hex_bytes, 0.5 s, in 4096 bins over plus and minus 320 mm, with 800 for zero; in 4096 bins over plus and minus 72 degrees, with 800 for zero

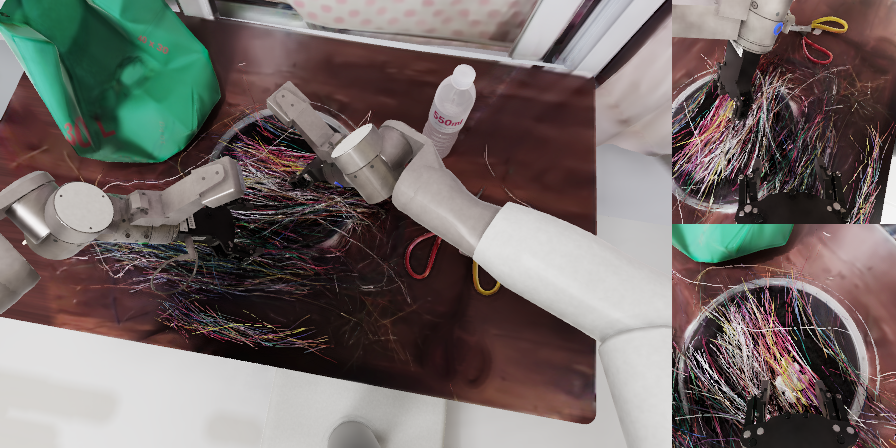R -48 715 342, -37 85 38, 71 0 70, 59. L -133 647 203, 62 77 17, 27 0 -96, 69. Camera 767, 0 95 31, 100 0 0

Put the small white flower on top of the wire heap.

74C80855C7FC80380007C800800800800800800000
